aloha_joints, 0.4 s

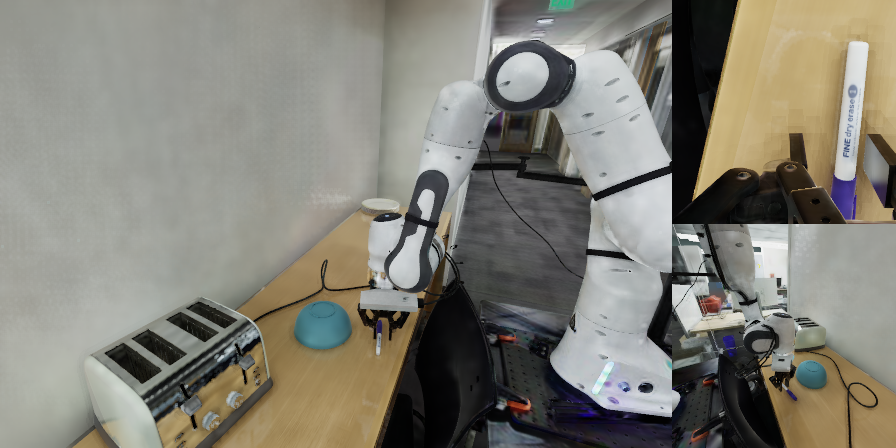R joints -1 31 -5 -141 5 171 67, 451 -59 24, -2 -1 -100, 98 20 -2, 38. Camera 317 685 621, 32 -88 -34, -94 -34 0
[-0.013, 0.539, -0.088, -2.464, 0.095, 2.981, 1.162, 0.43]

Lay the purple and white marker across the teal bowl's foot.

[-0.042, 0.572, -0.058, -2.433, 0.118, 2.989, 1.147, 0.44]
